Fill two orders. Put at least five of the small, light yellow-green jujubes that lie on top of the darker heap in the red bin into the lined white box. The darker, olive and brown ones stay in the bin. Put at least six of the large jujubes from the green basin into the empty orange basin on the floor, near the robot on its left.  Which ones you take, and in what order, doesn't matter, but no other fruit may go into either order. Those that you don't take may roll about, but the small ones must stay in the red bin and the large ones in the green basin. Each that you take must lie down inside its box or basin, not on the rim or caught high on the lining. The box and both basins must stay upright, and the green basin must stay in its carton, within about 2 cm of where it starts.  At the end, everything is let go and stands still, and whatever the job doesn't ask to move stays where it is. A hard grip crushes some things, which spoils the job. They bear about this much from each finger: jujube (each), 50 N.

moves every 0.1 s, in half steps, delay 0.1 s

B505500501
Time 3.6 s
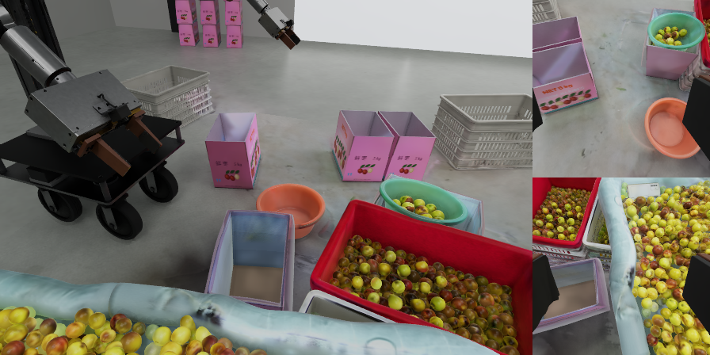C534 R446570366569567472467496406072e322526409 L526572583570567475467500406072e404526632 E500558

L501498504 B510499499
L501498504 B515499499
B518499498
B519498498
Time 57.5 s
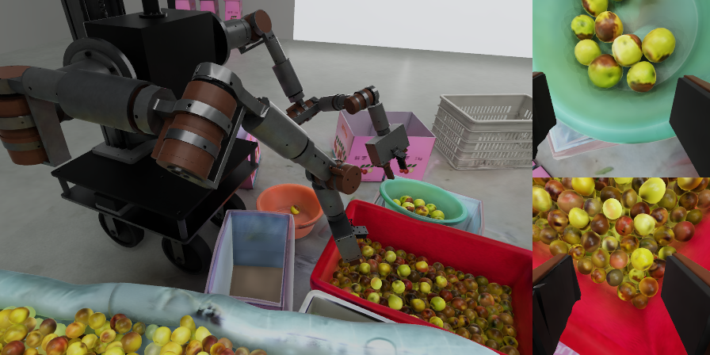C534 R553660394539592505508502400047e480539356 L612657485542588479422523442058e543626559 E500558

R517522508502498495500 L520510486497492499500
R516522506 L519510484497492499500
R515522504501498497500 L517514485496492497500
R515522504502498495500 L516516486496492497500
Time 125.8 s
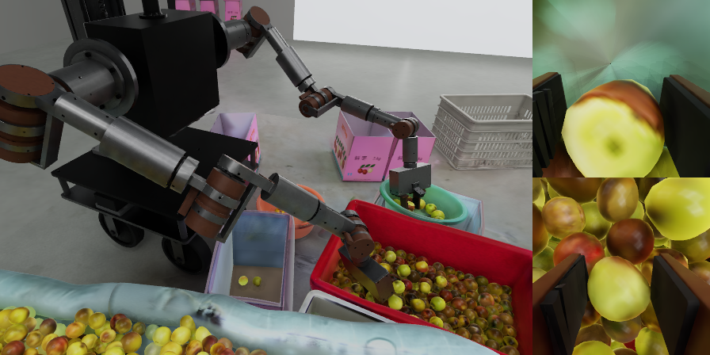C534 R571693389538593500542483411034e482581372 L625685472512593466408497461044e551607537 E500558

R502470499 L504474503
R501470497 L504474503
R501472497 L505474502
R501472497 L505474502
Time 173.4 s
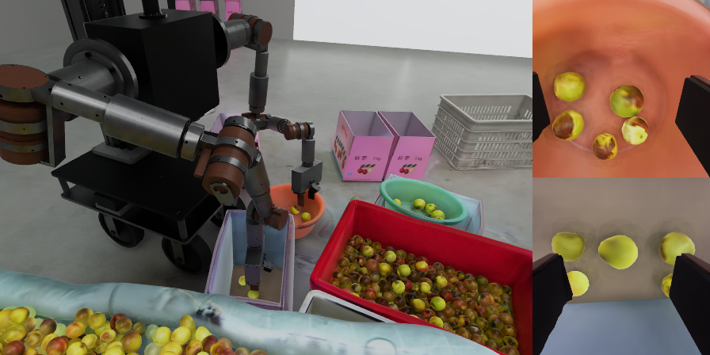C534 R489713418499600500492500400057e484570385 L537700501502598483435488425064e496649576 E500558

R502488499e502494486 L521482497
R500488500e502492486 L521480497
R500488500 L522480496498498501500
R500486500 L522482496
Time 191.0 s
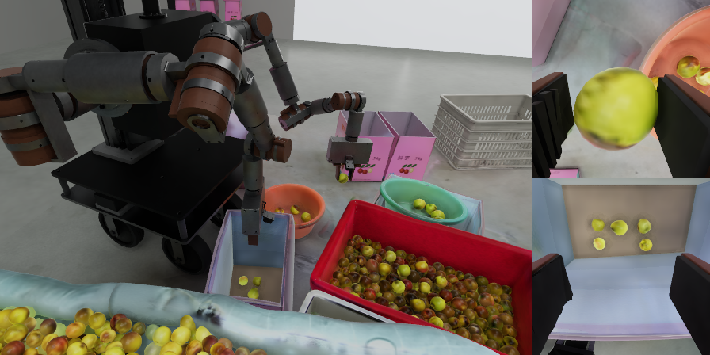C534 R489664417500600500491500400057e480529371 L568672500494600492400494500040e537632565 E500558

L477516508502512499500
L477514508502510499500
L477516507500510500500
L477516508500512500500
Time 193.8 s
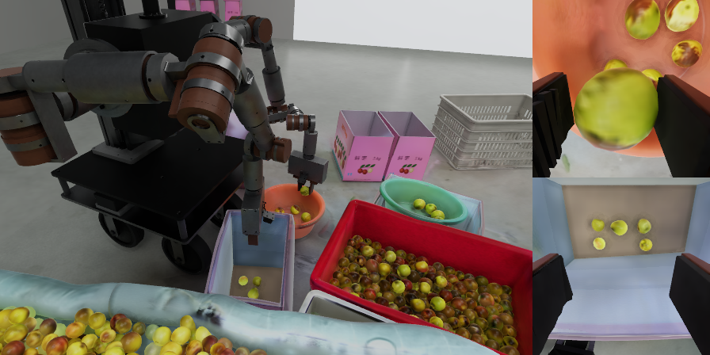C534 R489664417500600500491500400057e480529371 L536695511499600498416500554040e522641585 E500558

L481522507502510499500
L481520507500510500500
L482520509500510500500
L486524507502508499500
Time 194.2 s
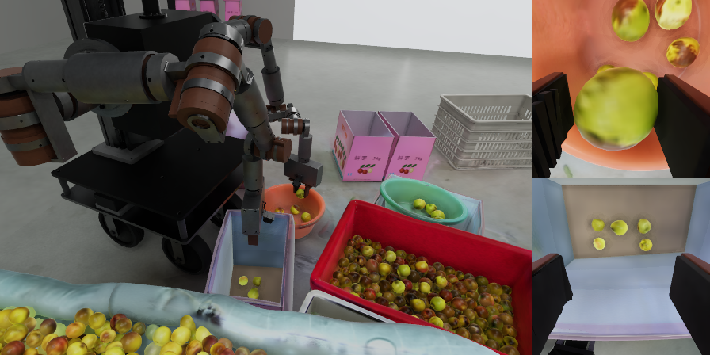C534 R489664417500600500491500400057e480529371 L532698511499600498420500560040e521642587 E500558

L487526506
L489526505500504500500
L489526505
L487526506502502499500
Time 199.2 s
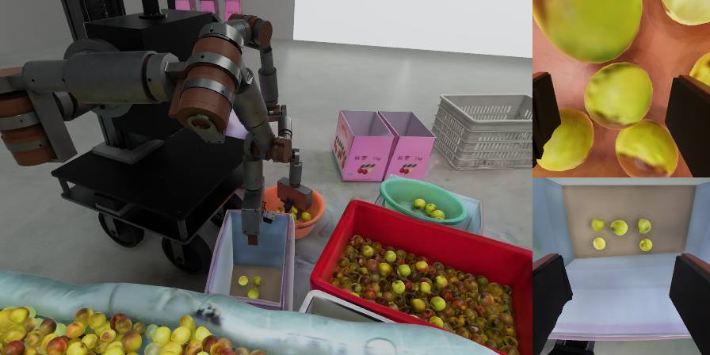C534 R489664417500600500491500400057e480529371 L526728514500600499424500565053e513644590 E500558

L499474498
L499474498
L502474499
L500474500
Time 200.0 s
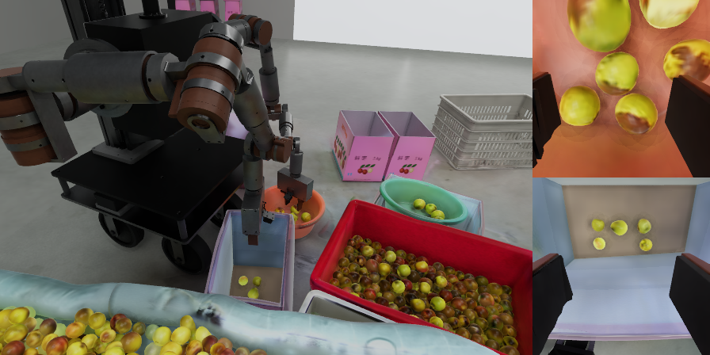C534 R489664417500600500491500400057e480529371 L526716514500600500424500565053e515644591 E500558

L500474500
L499474498
L501474497
L502472499
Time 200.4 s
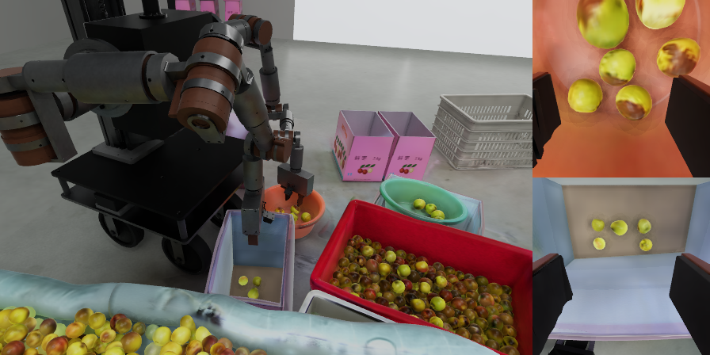C534 R489664417500600500491500400057e480529371 L526710514500600500424500565053e516643591 E500558

L500472500
L499474498e494504496
L501474497e493504494
L499474498
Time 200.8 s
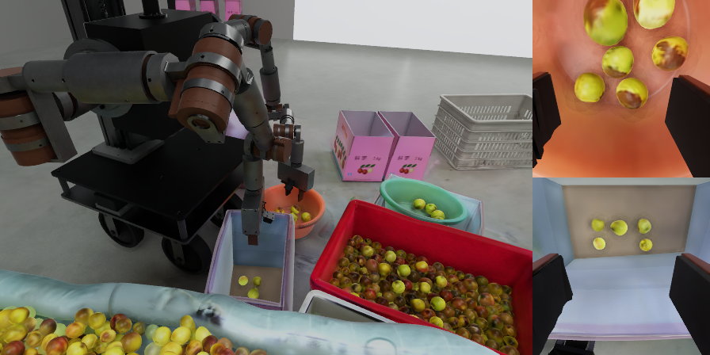C534 R489664417500600500491500400057e480529371 L526704514500600500424500565053e517643590 E500558

L499480498
L499490498
hold
hold
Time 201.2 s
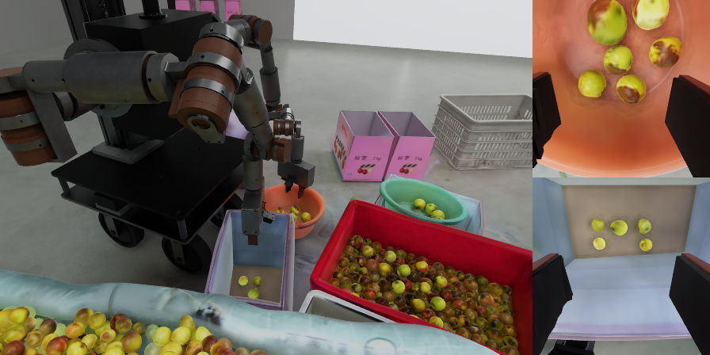C534 R489664417500600500491500400057e480529371 L526700514500600500424500565053e517643590 E500558

hold
hold
hold
hold
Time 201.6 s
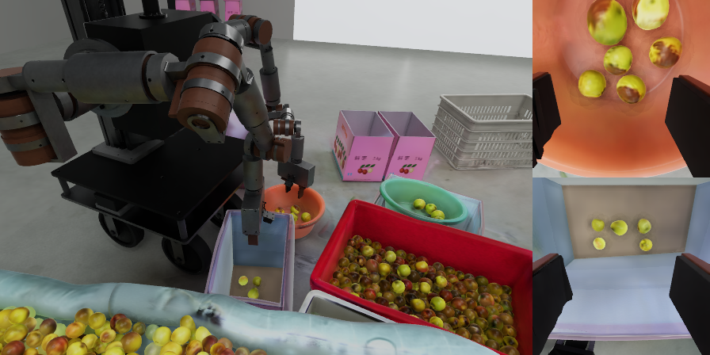C534 R489664417500600500491500400057e480529371 L526700514500600500424500565053e517643590 E500558

hold
hold
hold
hold
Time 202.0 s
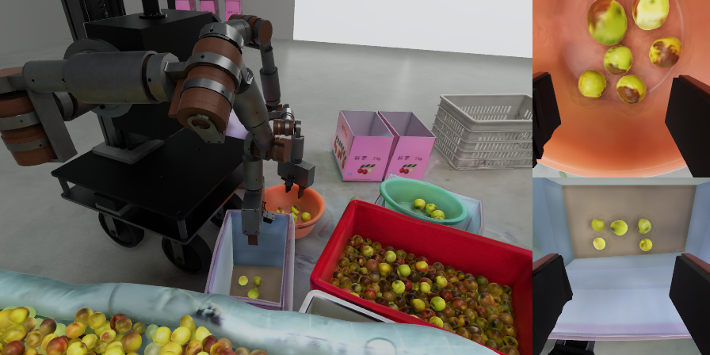C534 R489664417500600500491500400057e480529371 L526700514500600500424500565053e517643590 E500558

hold
hold
hold
hold
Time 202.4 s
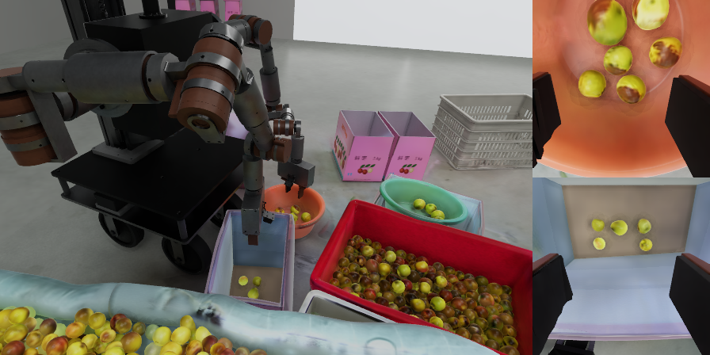C534 R489664417500600500491500400057e480529371 L526700514500600500424500565053e517643590 E500558

done
